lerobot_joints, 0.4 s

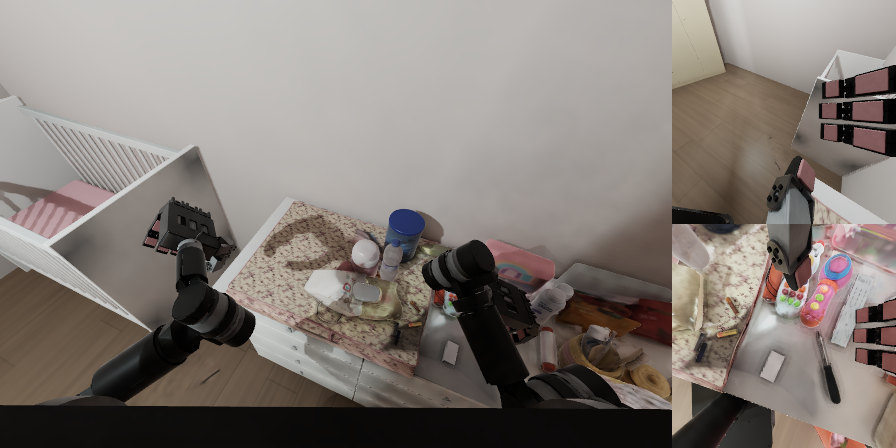R joints 128 -97 -107 -71 -61 117 85, 496 -430 99, 76 -36 -54, -65 -40 -65, 103, tips -34 88 163, 31 196 216, 26 223 192, 27 242 161. L joints 60 97 -34 -92 56 95 -20, 525 384 278, 40 -9 -91, -39 -92 -8, 61, tips -24 -98 158, -22 -160 172, -29 -182 148, -27 -201 120. Torso joints 26. Base. Camera 111 -2 862, 68 -1 -73, 0 -100 1
{"right_j1.pos": 128.5, "right_j2.pos": -96.7, "right_j3.pos": -106.6, "right_j4.pos": -71.3, "right_j5.pos": -61.3, "right_j6.pos": 117.5, "right_j7.pos": 84.5, "right_grip.pos": 88, "right_thumb_x.pos": -33.6, "right_thumb_y.pos": 88.0, "right_thumb_z.pos": 163.0, "right_index_x.pos": 30.7, "right_index_y.pos": 196.3, "right_index_z.pos": 216.1, "right_middle_x.pos": 25.7, "right_middle_y.pos": 222.7, "right_middle_z.pos": 191.9, "right_ring_x.pos": 27.4, "right_ring_y.pos": 242.5, "right_ring_z.pos": 161.4, "left_j1.pos": 60.3, "left_j2.pos": 97.1, "left_j3.pos": -33.6, "left_j4.pos": -92.3, "left_j5.pos": 56.0, "left_j6.pos": 94.7, "left_j7.pos": -19.6, "left_grip.pos": 50, "left_thumb_x.pos": -24.4, "left_thumb_y.pos": -97.7, "left_thumb_z.pos": 157.9, "left_index_x.pos": -21.6, "left_index_y.pos": -160.0, "left_index_z.pos": 171.9, "left_middle_x.pos": -28.6, "left_middle_y.pos": -182.0, "left_middle_z.pos": 147.8, "left_ring_x.pos": -26.7, "left_ring_y.pos": -200.8, "left_ring_z.pos": 119.9, "t1.pos": 26.3, "forward.pos": 0.0, "left.pos": 0.0, "turn_left.pos": 0.0}

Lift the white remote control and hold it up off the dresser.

{"right_j1.pos": 128.5, "right_j2.pos": -96.8, "right_j3.pos": -106.5, "right_j4.pos": -70.5, "right_j5.pos": -61.1, "right_j6.pos": 117.1, "right_j7.pos": 85.3, "right_grip.pos": 88, "right_thumb_x.pos": -33.6, "right_thumb_y.pos": 88.1, "right_thumb_z.pos": 162.9, "right_index_x.pos": 30.6, "right_index_y.pos": 196.3, "right_index_z.pos": 216.1, "right_middle_x.pos": 26.0, "right_middle_y.pos": 222.9, "right_middle_z.pos": 192.0, "right_ring_x.pos": 27.7, "right_ring_y.pos": 242.6, "right_ring_z.pos": 161.5, "left_j1.pos": 60.3, "left_j2.pos": 97.1, "left_j3.pos": -33.6, "left_j4.pos": -92.3, "left_j5.pos": 56.0, "left_j6.pos": 94.7, "left_j7.pos": -19.6, "left_grip.pos": 50, "left_thumb_x.pos": -24.8, "left_thumb_y.pos": -97.5, "left_thumb_z.pos": 158.3, "left_index_x.pos": -22.0, "left_index_y.pos": -159.7, "left_index_z.pos": 171.7, "left_middle_x.pos": -28.8, "left_middle_y.pos": -182.0, "left_middle_z.pos": 147.8, "left_ring_x.pos": -26.6, "left_ring_y.pos": -201.1, "left_ring_z.pos": 120.1, "t1.pos": 26.3, "forward.pos": 0.0, "left.pos": 0.0, "turn_left.pos": 0.0}
